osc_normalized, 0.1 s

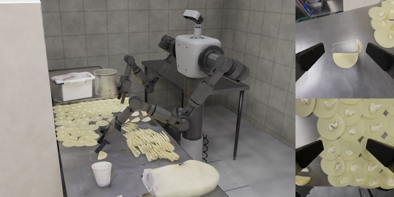R 406 -425 62, 29 1 -96, -1 -100 -1, 94. L 708 241 63, 61 -19 -77, -30 -95 -1, 94. Camera 942 1679 862, -32 -88 -34, -94 34 0

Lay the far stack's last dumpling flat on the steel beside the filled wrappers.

[0.000, 0.000, 0.000, 0.000, 0.000, 0.000, -1.00, 0.000, -0.004, 0.007, 0.005, -0.008, 0.001, -1.00]
